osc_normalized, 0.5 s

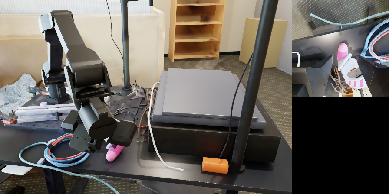R 363 -151 76, -7 35 -93, -99 -17 1, 50. Camera 720 -547 459, -46 78 -43, 86 50 0

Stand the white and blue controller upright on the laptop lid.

[-0.016, 0.107, -0.265, 0.128, 0.019, -0.025, -0.17]
